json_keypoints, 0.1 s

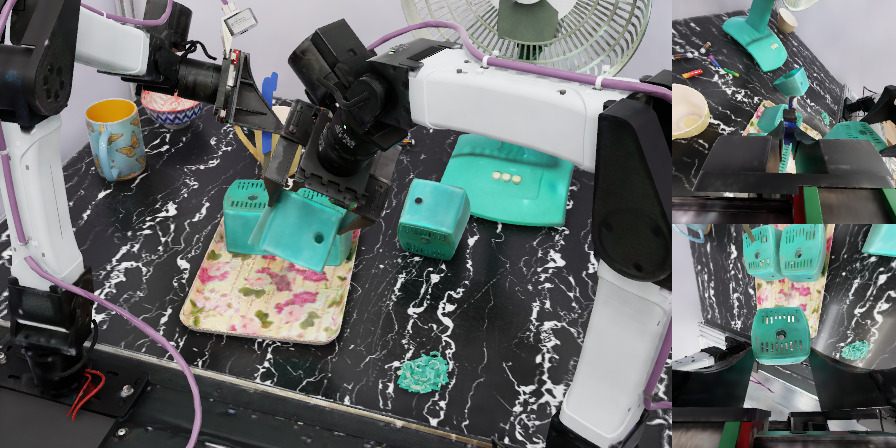R 188 53 198, 43 43 -79, 18 -90 -39, 83. L 390 175 180, 34 -90 -26, -75 -43 51, 11. Camera -475 -183 714, 76 23 -61, 30 -95 0
{"right": {"points": [136.0, 1.9, 293.5, 178.9, 99.6, 218.2, 197.0, 6.4, 178.1]}, "left": {"points": [348.8, 282.9, 211.3, 378.4, 167.9, 187.9, 401.3, 181.1, 172.2]}}

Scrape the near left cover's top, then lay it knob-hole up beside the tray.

{"right": {"points": [152.8, -14.2, 299.0, 185.4, 61.6, 206.4, 184.9, 4.8, 180.8]}, "left": {"points": [347.7, 283.0, 209.7, 381.7, 170.5, 183.2, 396.5, 179.2, 172.8]}}
